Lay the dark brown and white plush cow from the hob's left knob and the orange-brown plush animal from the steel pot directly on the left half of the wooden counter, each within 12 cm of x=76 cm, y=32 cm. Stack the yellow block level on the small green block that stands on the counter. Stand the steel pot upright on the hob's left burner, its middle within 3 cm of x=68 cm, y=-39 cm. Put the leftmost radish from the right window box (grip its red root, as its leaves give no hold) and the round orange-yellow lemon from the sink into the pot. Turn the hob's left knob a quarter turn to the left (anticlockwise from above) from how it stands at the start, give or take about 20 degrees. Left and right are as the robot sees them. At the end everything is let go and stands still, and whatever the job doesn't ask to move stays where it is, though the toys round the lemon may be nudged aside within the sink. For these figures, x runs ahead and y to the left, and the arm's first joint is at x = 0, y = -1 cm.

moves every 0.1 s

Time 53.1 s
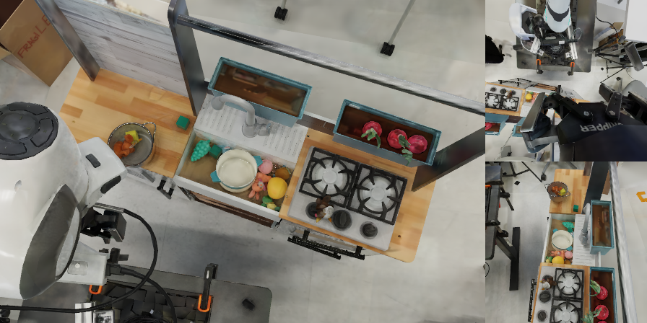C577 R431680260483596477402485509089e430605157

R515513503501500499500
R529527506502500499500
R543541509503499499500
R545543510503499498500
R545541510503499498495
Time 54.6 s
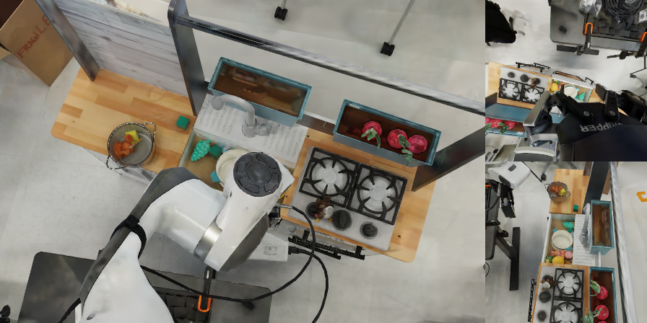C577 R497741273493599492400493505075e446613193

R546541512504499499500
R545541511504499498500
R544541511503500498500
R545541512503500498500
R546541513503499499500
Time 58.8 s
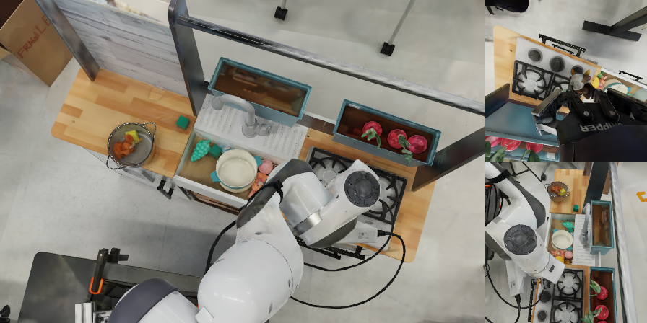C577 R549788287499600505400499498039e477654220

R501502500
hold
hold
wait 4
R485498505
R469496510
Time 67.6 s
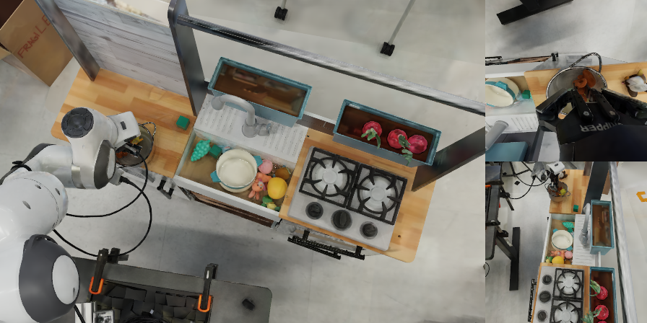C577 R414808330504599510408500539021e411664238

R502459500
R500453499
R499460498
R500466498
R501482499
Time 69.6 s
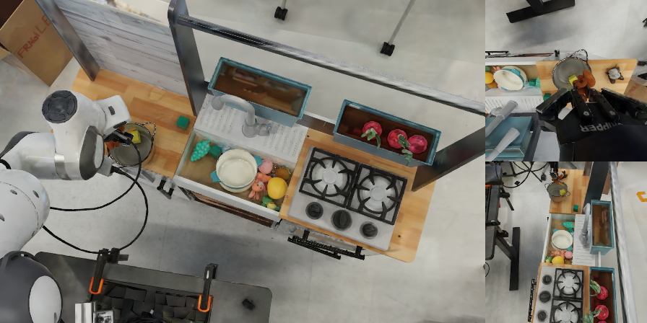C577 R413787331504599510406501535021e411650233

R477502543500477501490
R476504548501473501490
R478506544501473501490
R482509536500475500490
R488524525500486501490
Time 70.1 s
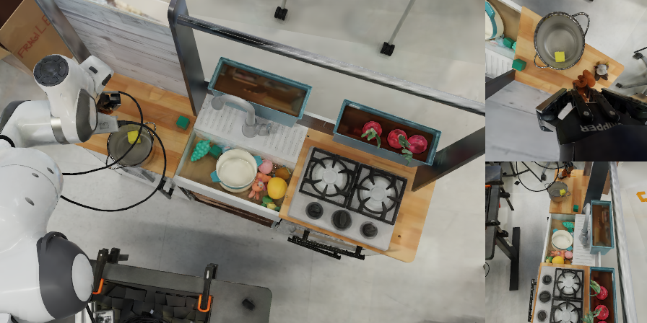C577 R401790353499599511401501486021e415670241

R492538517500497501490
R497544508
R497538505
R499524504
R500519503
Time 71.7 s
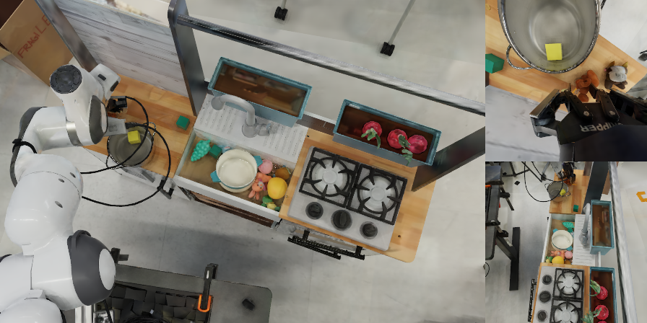C577 R400810356499599512401500485047e415693243

hold
R501482497
R501463495
R508454483502500501500
R515461472504500501500
R527487459508501501500
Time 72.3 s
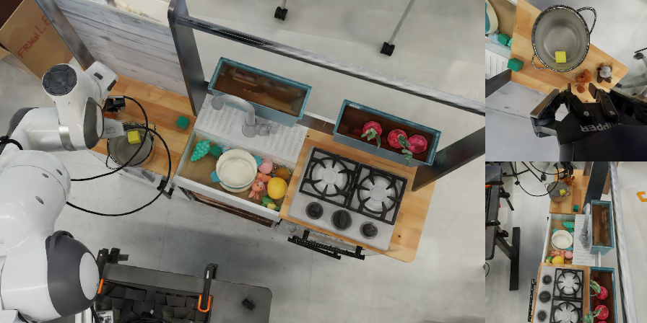C577 R404793350498599516401500486047e417668241

R520499469507501501500
R524504464509501501500
R524501466509502502500
R529500459509502502500
R514499478504500501500
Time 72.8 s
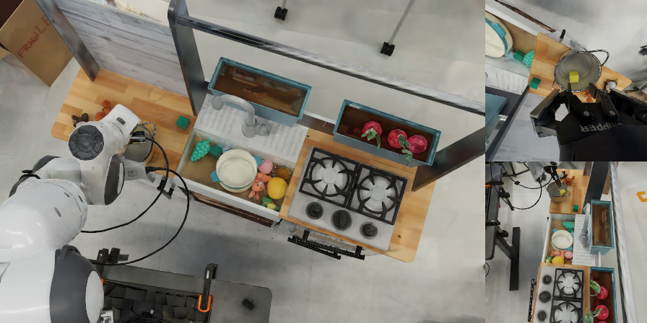C577 R417794332496595530401500489047e423653236

R502499495
R496498503
hold
R504501498
hold
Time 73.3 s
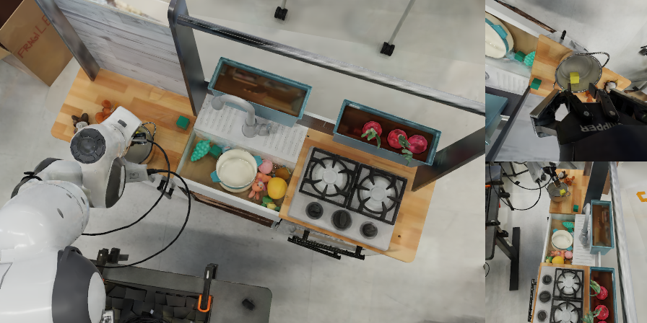C577 R417794332496595530401500488047e424652236

hold
hold
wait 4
R501517502500498500500
R502534505500496500500
R501542510
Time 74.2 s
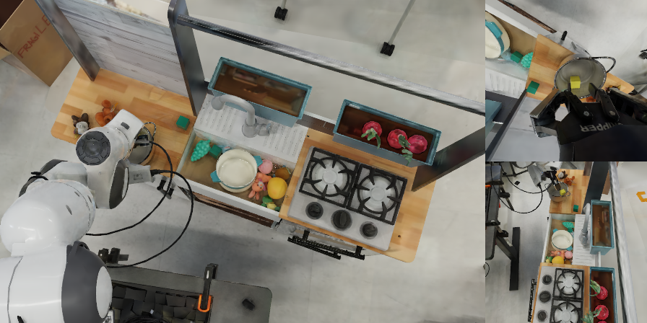C577 R417800332496596529401500485047e425657238

R499536514
R496523512
R497519509
R500510504500500500460
R500503502500500500460
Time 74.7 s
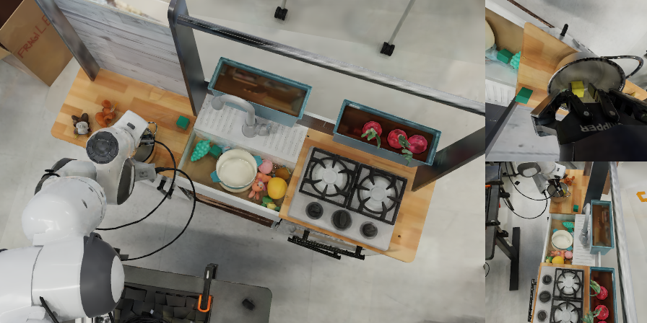C577 R417813336495595530401500485039e425670242

R500499501500500500460
R500500500500500500467
R500501499500500500472
R500501500500500500472
R500501500500501500472
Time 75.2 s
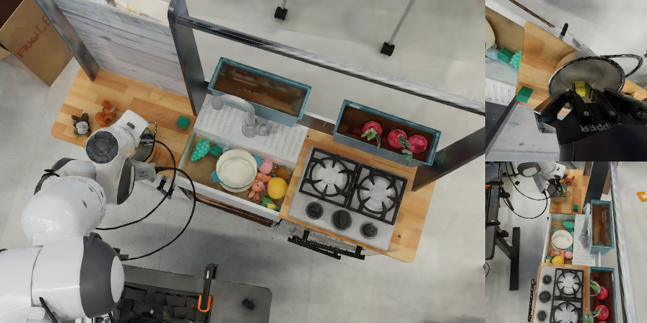C577 R417813336495595530401500485029e425669242

hold
hold
hold
R501484494
R502467489
R506450486
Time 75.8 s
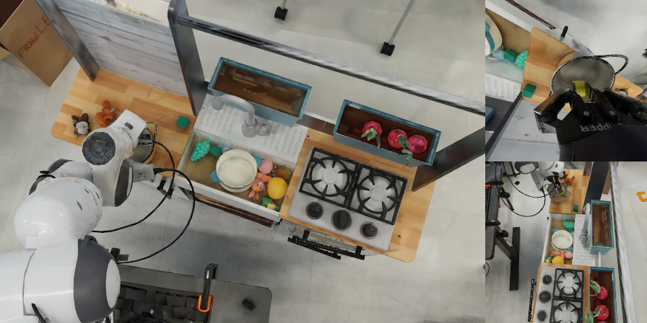C577 R417804334496595531401500485029e425663240

R509448486
R517468494499509500490
R520484501500518500490
R519497509500520499490
R517499510500518500490
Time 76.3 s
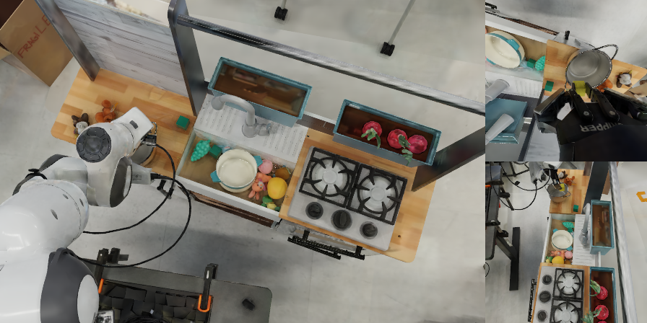C577 R426792333503595530400500510029e422652236

R525501514500522500490
R532502516500527500490
R534508520500521499490
R536511523500513499490
R538514521500506500490
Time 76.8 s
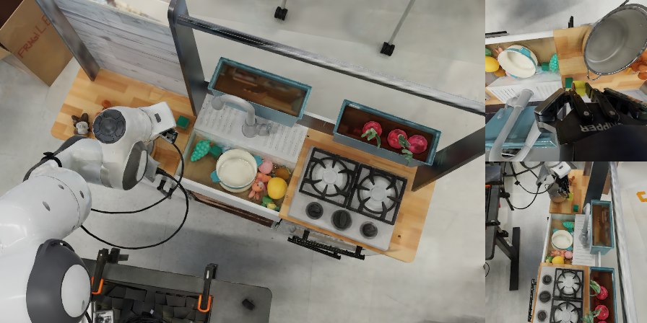C577 R444796342514595527410501543029e418661239

R530513518
R509506510
R500501504
R496498500
R499498500
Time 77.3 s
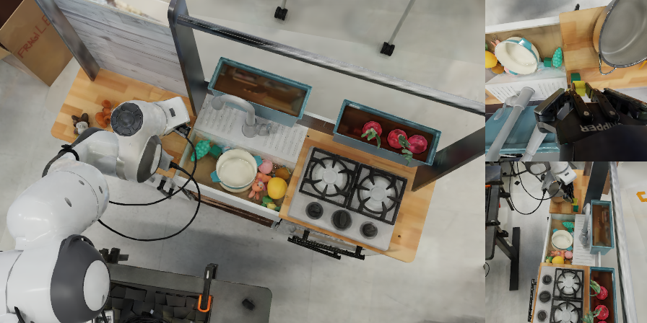C577 R449799345514595527410500543029e422666241

R500498500
R500498500
hold
hold
hold
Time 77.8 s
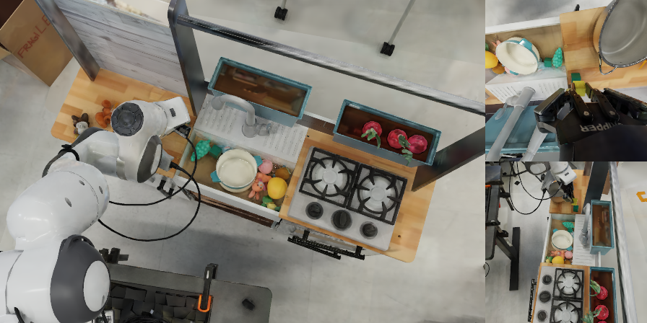C577 R449799345514595527410500544029e422666241

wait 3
R502507504500499500490
R504515509500497500490
R504517509
R502513506
R499508502
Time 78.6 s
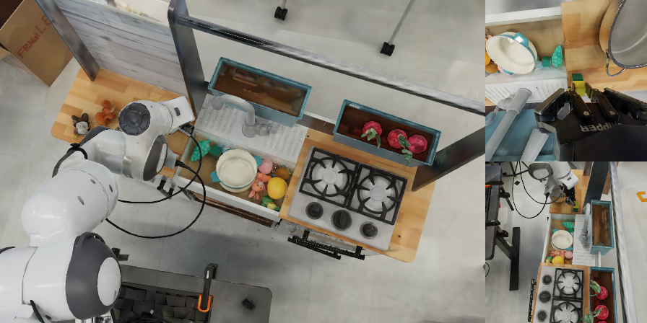C577 R451804348512595528409500541029e424672243

R499509501
R501508500
R501502502
R500501500500500500524
R500501500500500500524
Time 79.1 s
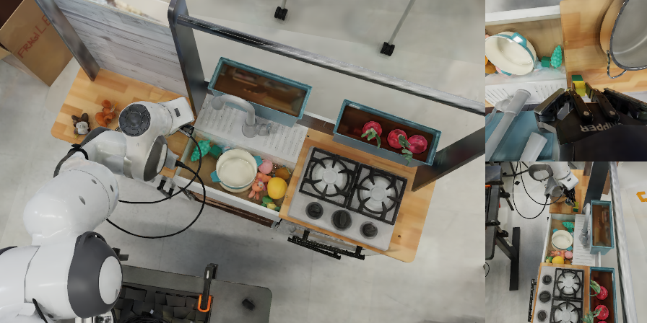C577 R450806348512595528409500541033e424673243

R500501500500500500524
R501501500500500500516
R500501500500500500507
hold
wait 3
R499486497
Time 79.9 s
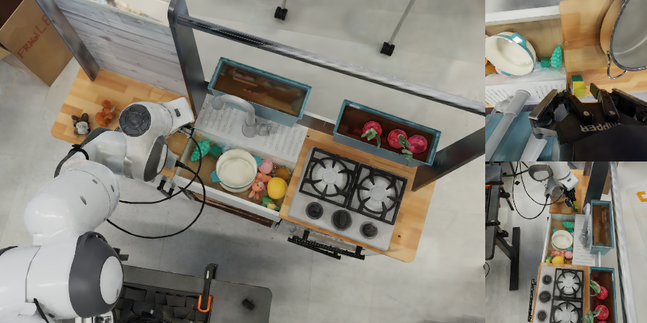C577 R450806348512595528409500541053e424673243

R498472494
R491461484
R485462476499501500500
R480478470496512504495
R478490469494521508495
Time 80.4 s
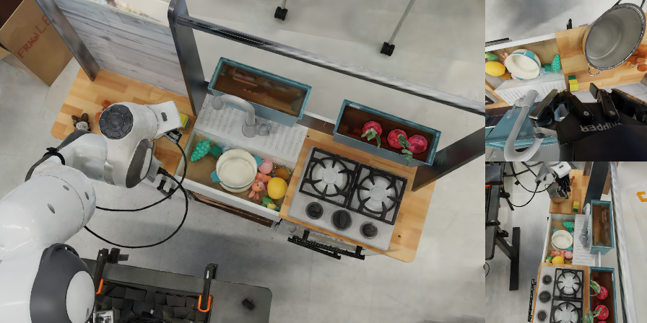C577 R445791340511596526412497548051e420656237

R473497466493523510492
R469497462494524511500
R467498458493523510493
R467498461493522510500
R474499469495518508494
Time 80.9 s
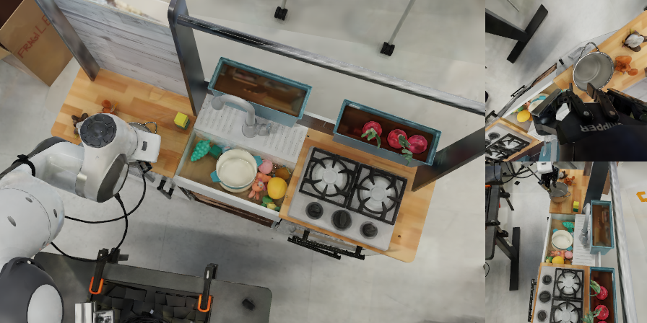C577 R427790320499600510445492583039e413647232

R480498475496514506500
R491499486498507503500
R496499495
hold
hold
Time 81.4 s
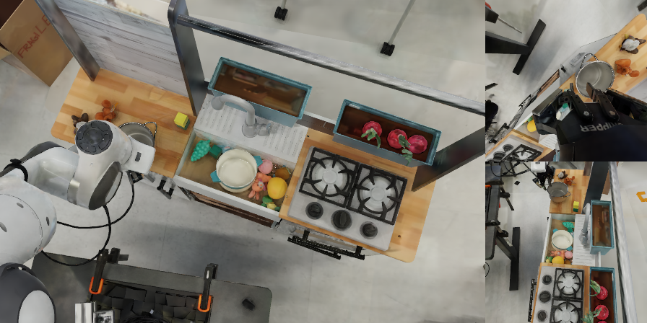C577 R423790315497600507454492588036e412644230

hold
hold
R505505502500494501500
R510510506500488501500
R509525507500493501500
